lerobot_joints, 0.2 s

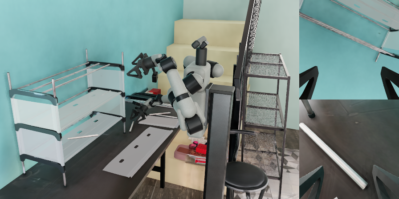R joints -5 28 3 -71 -4 -6 -68, 514 -242 33, 37 72 -58, 88 -47 -1, 67. L joints 38 64 126 -140 16 -49 -73, 276 269 564, 93 -2 -37, -14 91 -39, 89. Camera -382 1612 943, 36 -87 -34, -92 -38 0
{"right_j1.pos": -4.9, "right_j2.pos": 27.8, "right_j3.pos": 3.1, "right_j4.pos": -71.4, "right_j5.pos": -4.4, "right_j6.pos": -5.6, "right_j7.pos": -67.8, "right_grip.pos": 75, "left_j1.pos": 38.1, "left_j2.pos": 63.9, "left_j3.pos": 125.7, "left_j4.pos": -140.4, "left_j5.pos": 16.3, "left_j6.pos": -48.8, "left_j7.pos": -73.3, "left_grip.pos": 99}

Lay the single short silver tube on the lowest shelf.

{"right_j1.pos": -7.2, "right_j2.pos": 24.6, "right_j3.pos": 3.4, "right_j4.pos": -64.4, "right_j5.pos": -7.1, "right_j6.pos": -10.4, "right_j7.pos": -66.6, "right_grip.pos": 75, "left_j1.pos": 38.1, "left_j2.pos": 63.9, "left_j3.pos": 125.7, "left_j4.pos": -140.4, "left_j5.pos": 16.3, "left_j6.pos": -48.8, "left_j7.pos": -73.3, "left_grip.pos": 99}
